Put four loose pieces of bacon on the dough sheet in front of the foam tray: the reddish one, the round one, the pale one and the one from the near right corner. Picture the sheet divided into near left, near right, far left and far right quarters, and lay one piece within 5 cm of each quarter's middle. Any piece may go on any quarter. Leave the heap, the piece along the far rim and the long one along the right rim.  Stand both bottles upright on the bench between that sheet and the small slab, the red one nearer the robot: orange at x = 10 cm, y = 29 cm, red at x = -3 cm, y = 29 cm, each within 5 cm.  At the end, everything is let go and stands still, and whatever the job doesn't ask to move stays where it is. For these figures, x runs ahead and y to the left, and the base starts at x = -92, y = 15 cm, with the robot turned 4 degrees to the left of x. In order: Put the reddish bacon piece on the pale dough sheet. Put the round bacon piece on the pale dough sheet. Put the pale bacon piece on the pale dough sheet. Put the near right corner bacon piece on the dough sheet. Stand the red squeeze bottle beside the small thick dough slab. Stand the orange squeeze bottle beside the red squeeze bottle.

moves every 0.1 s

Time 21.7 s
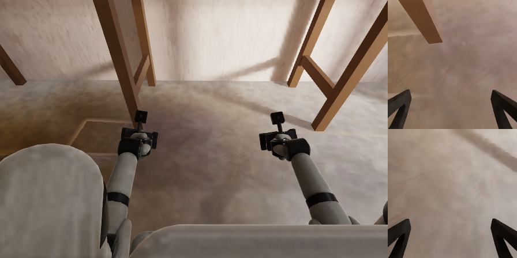C546 R586650386513564576598479501089e576600266 L447648387488563577598520499089e455599266

R487486489497499503500 L492479492502504498500
R474477474492497506500 L486461481504508496500
R466471470491496507500 L477450477506510496500
R467476467490496506500 L480459473503510496500
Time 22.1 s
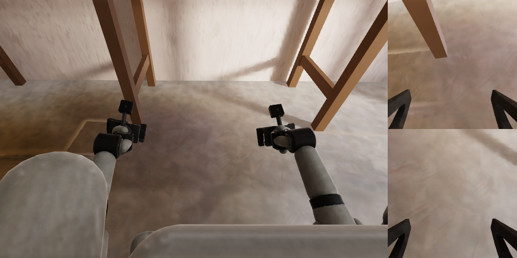C546 R576637378505570571599487506089e576601263 L440629382499556583598515490089e447599257

R467478466490496506500 L485464471502510495500
R467476467490497506500e489506493 L486459474504511495500
R468473468491497507500e485505498 L485458474504511496500
R464472469491497508500 L486459474503511496500
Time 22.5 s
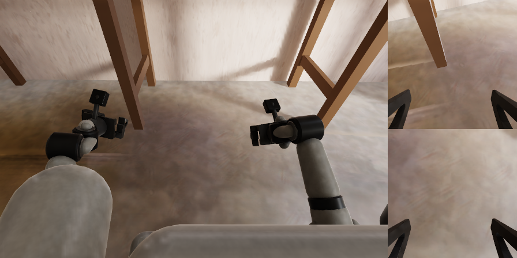C546 R563625366496579562599496512089e574602262 L431609373515549586597510478089e438595247

R479463481494498505500 L487460475503511495500
R491453494498499502500 L487459476503510495500
R506446503505499499500 L487458476503510495500
R505466499499501498500 L496474485502507497500
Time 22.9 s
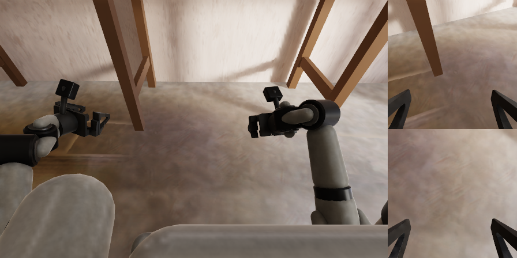C546 R557613364491578561599500514089e572602266 L424597366528543586594506466089e432595242

R501466498500499500500 L493470486502507497500
R501477497497500500500 L497484488500505497500
R501486496495502499500 L495490493
R502475497498501499500 L497479489501505497500
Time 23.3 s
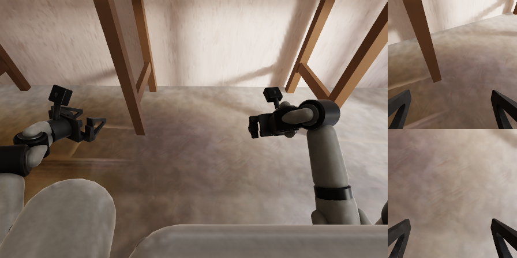C546 R555619365491579560599500515089e571606267 L419604362535539585592505460089e431599238

R500476497497501499500 L494482489500504497500
R500465498501499500500 L487467486502505497500
R500475496497501500500 L497478490501505497500
R500466497500499500500 L488468485503506498500
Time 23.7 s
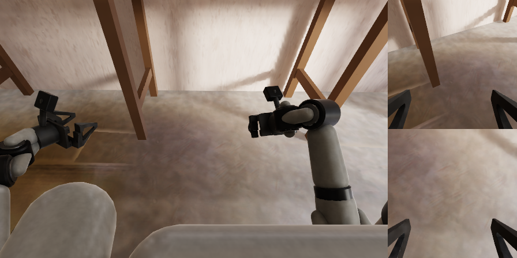C546 R557616364491578562599500515089e573604266 L417601358540535585590504456089e434597235

R500475496496501499500 L496480489501505498500
R502467498500499500500 L489469485502506497500
R503475497498501499500 L496478489501505497500
R502486496495502499500 L497488494
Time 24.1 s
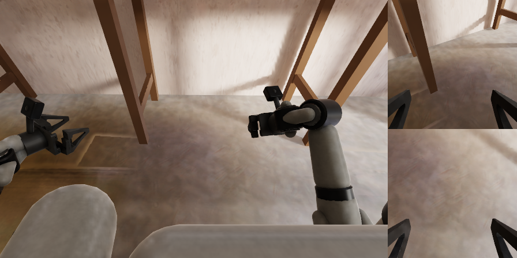C546 R557615364490579561599501515089e573604266 L413601353548530583586503449089e433596233

R502474497499501499500 L496478489501505497500
R499476497497501499500 L494481489500504498500
R500465498501499500500 L487467485502505498500
R500476497496501500500 L496478489501505497500
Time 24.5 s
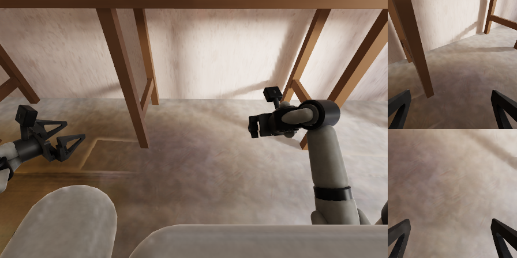C547 R556615363492578561599500514089e572604265 L409603350554526580582502443089e431596234

R501466498500499500500 L489468485503506497500
R501475496496501499500 L495477489502505497500
R502465497501499500500 L490466487502506497500
R502475497498501499500 L495475490501504498500
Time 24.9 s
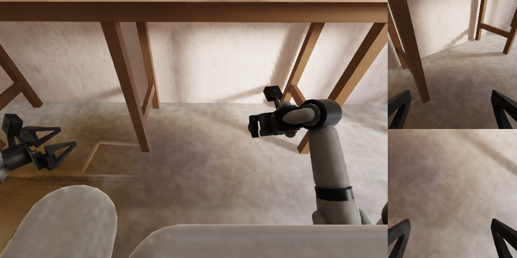C546 R557614363491578562599500515089e573604265 L406604344561522577578500438089e431595233

R501486497495502499500 L498485496
R501476497498500500500 L502471500
R500475497497501500500 L502476499
R500465498501499500500 L501461499
